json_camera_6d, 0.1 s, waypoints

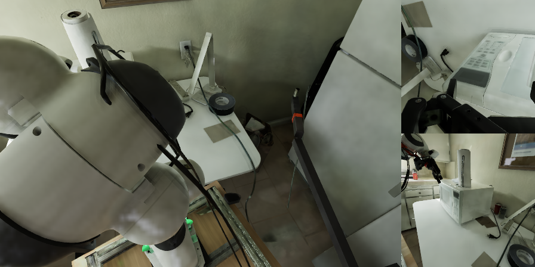R -350 -91 764, 35 22 91, -88 42 24, 88. Camera 862, 0 -67 -74
{"arm": {"position": [-0.350, -0.091, 0.764], "rotation": [0.330, 0.882, -0.337, -0.877, 0.419, 0.237], "gripper": 0.088}}

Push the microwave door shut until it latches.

{"arm": {"position": [-0.348, -0.090, 0.761], "rotation": [0.332, 0.882, -0.335, -0.877, 0.419, 0.235], "gripper": 0.088}}
